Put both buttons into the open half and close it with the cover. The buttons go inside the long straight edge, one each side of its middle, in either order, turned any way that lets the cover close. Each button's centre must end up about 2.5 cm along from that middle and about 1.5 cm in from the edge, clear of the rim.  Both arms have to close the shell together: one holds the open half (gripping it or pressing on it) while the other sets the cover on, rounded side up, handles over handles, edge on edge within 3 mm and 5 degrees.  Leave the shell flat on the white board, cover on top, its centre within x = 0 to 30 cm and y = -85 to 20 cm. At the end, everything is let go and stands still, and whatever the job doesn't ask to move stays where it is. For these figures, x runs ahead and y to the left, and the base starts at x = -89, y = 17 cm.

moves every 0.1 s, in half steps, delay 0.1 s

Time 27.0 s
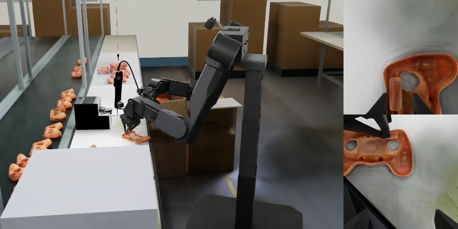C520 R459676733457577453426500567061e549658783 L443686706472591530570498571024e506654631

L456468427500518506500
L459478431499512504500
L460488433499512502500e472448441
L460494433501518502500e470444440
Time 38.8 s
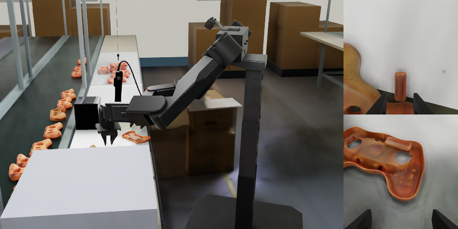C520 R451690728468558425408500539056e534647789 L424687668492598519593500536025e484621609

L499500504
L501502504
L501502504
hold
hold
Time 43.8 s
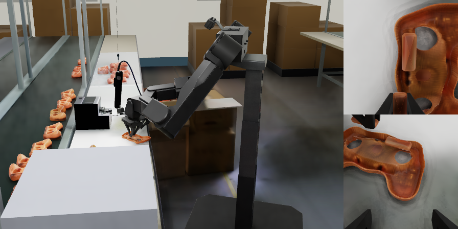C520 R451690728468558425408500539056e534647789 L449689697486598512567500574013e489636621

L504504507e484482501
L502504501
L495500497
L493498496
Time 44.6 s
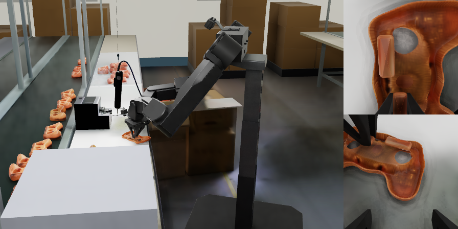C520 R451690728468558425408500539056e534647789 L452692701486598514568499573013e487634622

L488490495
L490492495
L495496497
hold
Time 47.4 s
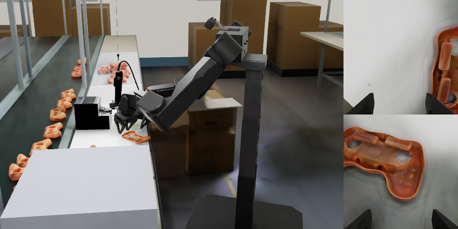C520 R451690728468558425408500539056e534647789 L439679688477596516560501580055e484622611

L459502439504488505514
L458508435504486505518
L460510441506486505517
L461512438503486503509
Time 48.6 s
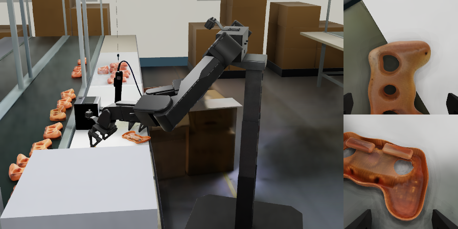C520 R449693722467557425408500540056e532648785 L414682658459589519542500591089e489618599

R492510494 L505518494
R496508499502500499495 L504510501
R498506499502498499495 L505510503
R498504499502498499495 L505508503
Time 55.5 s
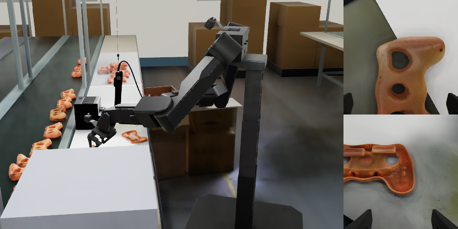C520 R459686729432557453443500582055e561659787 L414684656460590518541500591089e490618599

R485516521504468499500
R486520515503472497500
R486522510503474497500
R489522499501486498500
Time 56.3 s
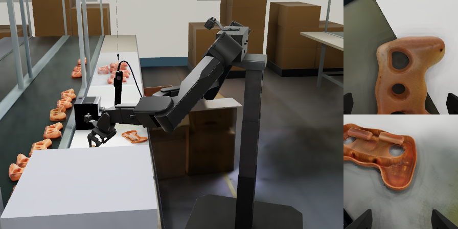C520 R456690732448558438424500564055e549651796 L414684656460590518541500591089e490618599

R491504478
R495500483
R498500486
R498500486
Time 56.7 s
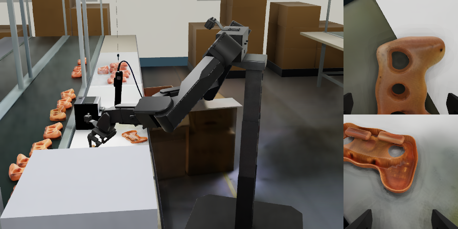C520 R455691731448558438424500564055e548651795 L414684656460590518541500591089e490618599

R498500486
R498500486
R499498488
R498500494
hold
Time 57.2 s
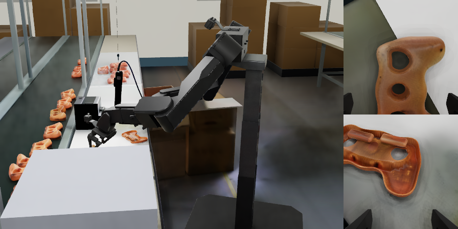C520 R455691730448558437423500564055e547651794 L414684656460590518541500591089e490618599

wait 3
R493504492500496500500
R489506482
R484508480
R489510478
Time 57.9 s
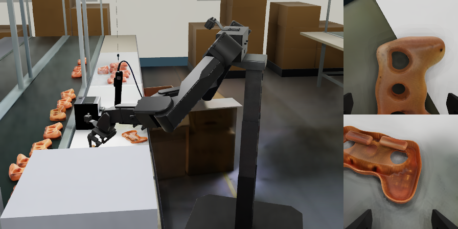C520 R453692728449558437422499563055e545651793 L414684656460590518541500591089e490618599

R492512486501498498500
R494506493
R493504496
R493506492
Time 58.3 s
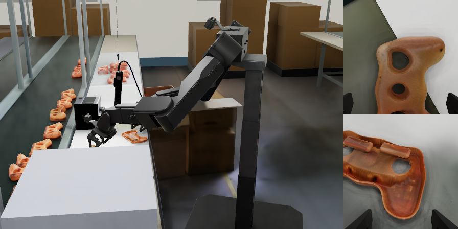C520 R451693725449558437422499562055e542651791 L414684656460590518541500591089e490618599

R494510487
R493506490
R494506493
R498506499500500500495
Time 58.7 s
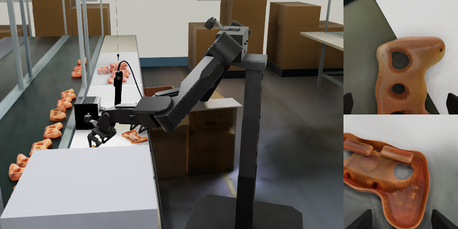C520 R450694723450558436421500562055e540651789 L414684656460590518541500591089e490618599

R500506500500500500495
R501504502500500500495
R501502502500500500495
R501502502500500500495
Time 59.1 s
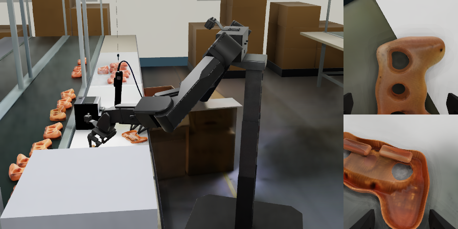C520 R450694723450558436421500562049e540651789 L414684656460590518541500591089e490618599

R501500502500500500495
R501502502500500500495
R501502502500500500495
R501502502500500500495
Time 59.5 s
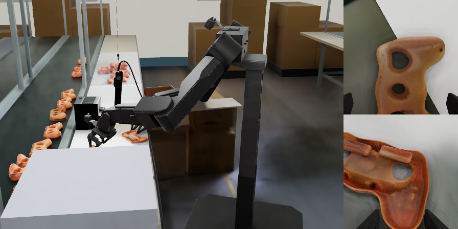C520 R450694723450558436421500562041e540651789 L414684656460590518541500591089e490618599

R501502502500500500495
R501502502500500500495
R501502502502500499495
R501502502502500499495
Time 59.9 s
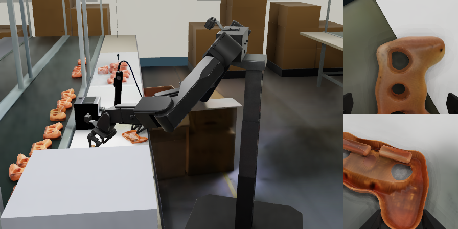C520 R450694723450558436421500562037e540651789 L414684656460590518541500591089e490618599

R500500500500500500509
hold
hold
hold
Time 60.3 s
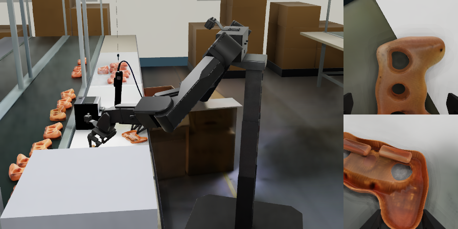C520 R450694723450558436421500562038e540651789 L414684656460590518541500591089e490618599

R500500500500504500500
R500498500500508500500
R503498497500512500500
R507498494498514501500
R513500486496514499500
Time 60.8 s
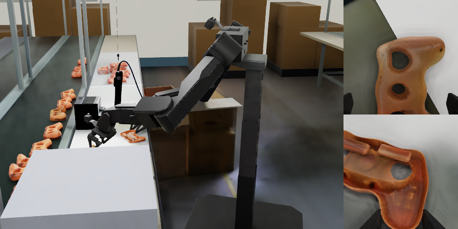C520 R448694724446560441425498566038e541651788 L414684656460590518541500591089e490618599

R511500486496518499500
R509500487496522499500
R511500486494524500500
R511500486496526501500
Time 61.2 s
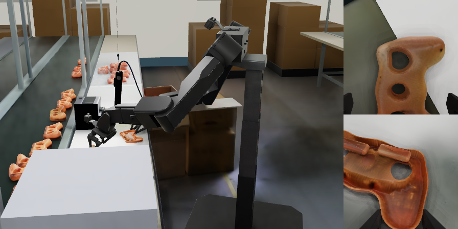C520 R448694724436559451437498578038e547656784 L414684656460590518541500591089e490618599

R513500486496528499500
R513500486494530500500
R511500486494532500500
R511500486494534500500
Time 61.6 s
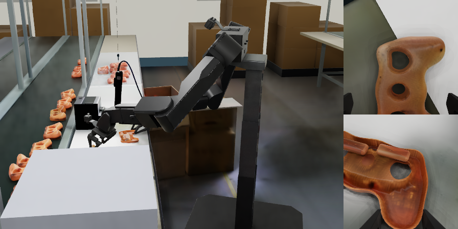C520 R448695724428559464453497588037e552661777 L414684656460590518541500591089e490618599

R508498485494534500500
R510498485494532500500
R509498487494530500500
R507498490494528500500
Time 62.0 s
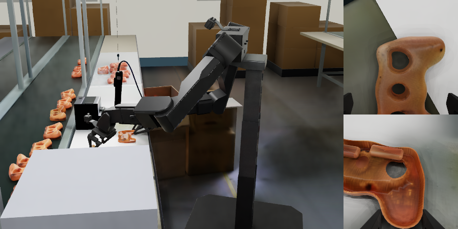C520 R449695723421558482475497597037e556665767 L414684656460590518541500591089e490618599

R506498492496526499500
R506500492496524499500
R507504494493522498500
R507508496495518497500e497502484
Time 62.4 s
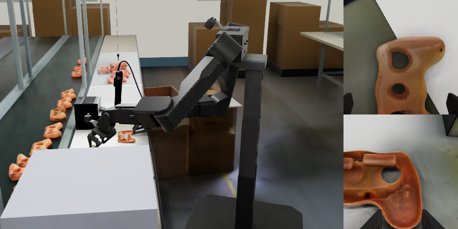C520 R448692721418557496494498600037e557666758 L414684656460590518541500591089e490618599

R508512500497516497500e494500493
R508514491499508496500
R502510499499510498500
R501508498498508499500
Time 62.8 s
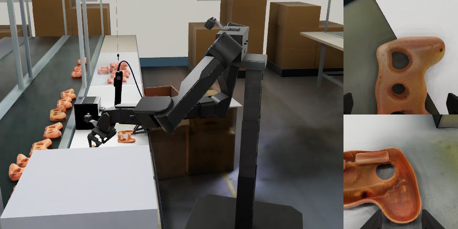C520 R449694722419558503503499600037e557666755 L414684656460590518541500591089e490618599

R502506493
R503506497e497500503
R504508501e498500507
R503504497
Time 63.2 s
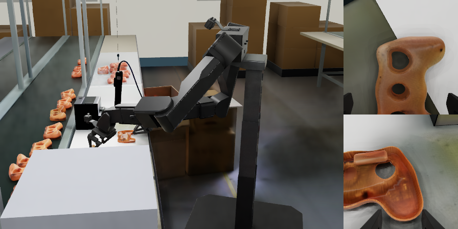C520 R449694721419558505506500600037e556666754 L414684656460590518541500591089e490618599

R500504506
R500504506
R500504506
R500502506
R499502504
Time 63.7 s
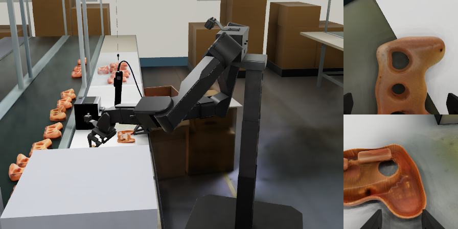C520 R449694721419558504505500600037e556666754 L414684656460590518541500591089e490618599

hold
hold
hold
R500500500500500500514
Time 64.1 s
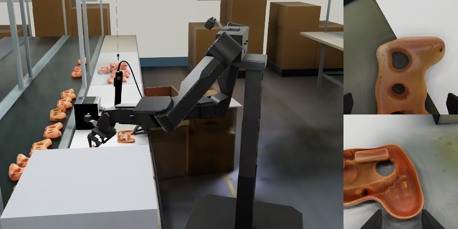C520 R449694721419558505506500600037e556666754 L414684656460590518541500591089e490618599

R500500500500500500514
R500500500500500500508
hold
hold
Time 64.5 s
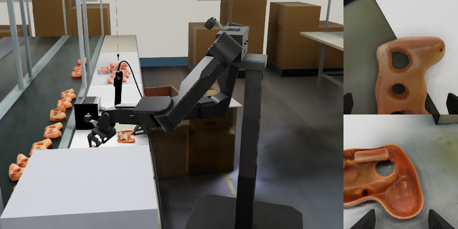C520 R449694721419558505506500600049e556666755 L414684656460590518541500591089e490618599

hold
R504496501500492500500
R509492502500486500500
R509488510502478501505
R509486508501470504505
R505484509501468504505e495486576
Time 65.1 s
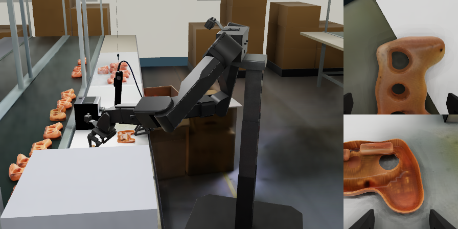C520 R451695722420560492490500600053e556665763 L414684656460590518541500591089e490618599

R503484510501468504500e490484574
R496484509504466505500
R497484505501468504500
R494488500501474504500
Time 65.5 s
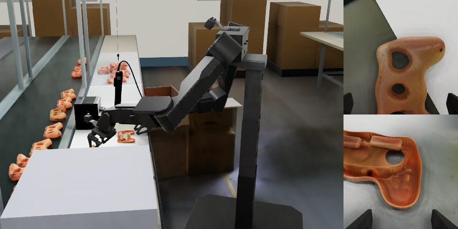C520 R451694724424560476470500595055e555662775 L414684656460590518541500591089e490618599

R490494501501478504500
R494500495501488502500
R501508502
R507508496
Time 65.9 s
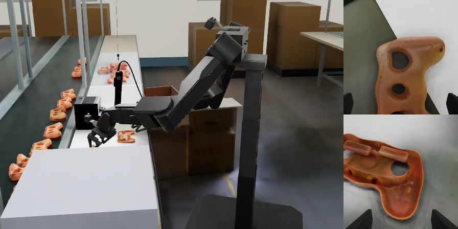C520 R449692724425557466458499591055e551660781 L414684656460590518541500591089e490618599

R507508494
R507508496
R507508496
R507508496
R503504497
R502502499
R502502499
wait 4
R496510495
R489520491498500499500
R489520491
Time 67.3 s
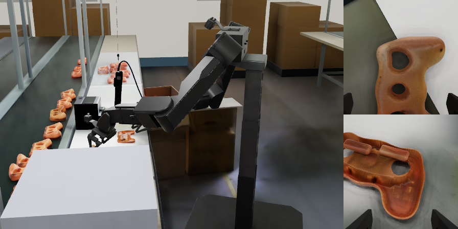C520 R449693724425557467458499591055e551659780 L414684656460590518541500591089e490618599

R488510489
R490506488499500498495
R491506490499500498495
R493506492499500496495
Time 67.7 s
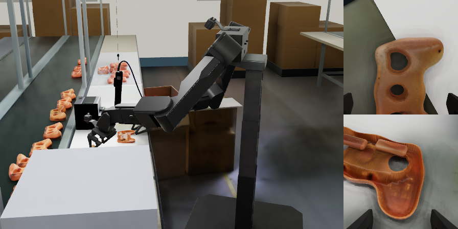C520 R449695724425557466459499591052e551660780 L414684656460590518541500591089e490618600

R494506493499500496495
R494506495499500498495
R493506498499500498495
R493506498499502498495
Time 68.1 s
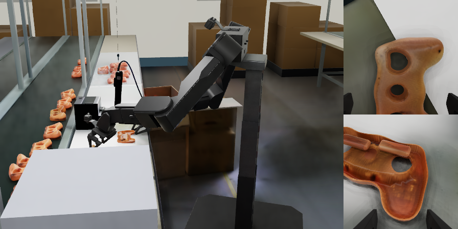C520 R449695723426558466458499591045e551660780 L414684656460590518541500591089e490618600

R494506500499502498495
R494506500499502498495
R496506501499500498495
R496506501499502498495
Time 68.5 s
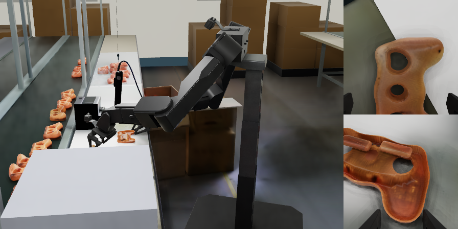C520 R449695723426557465458500591037e550660779 L414684656460590518541500591089e490618600

R495506504501502498495
R495506504501502498495
R497506503499500498495
R499506502499500498495
